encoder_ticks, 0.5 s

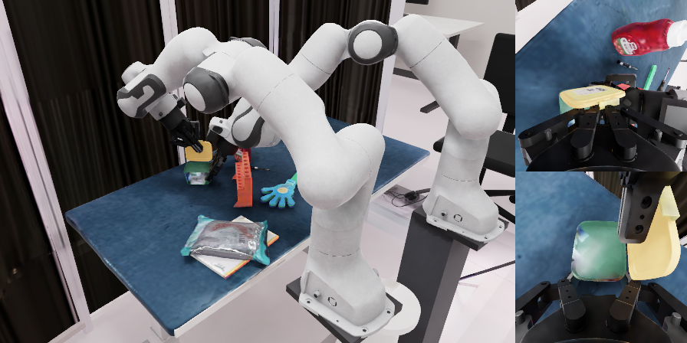R joints 29 49 11 -99 24 178 -87, 607 214 31, 32 41 -85, 79 -62 0, 64. L joints 19 54 -20 -66 -9 93 0, 653 228 115, -38 -45 -81, -50 -63 59, 2. Camera -463 809 735, 69 -52 -50, -60 -80 0
2383,2608,2168,921,2324,4068,1063,64,2265,2665,1822,1293,1944,3104,2051,2

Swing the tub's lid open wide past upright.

2380,2610,2169,923,2323,4071,1058,25,2233,2742,1820,1426,1942,3059,2025,0
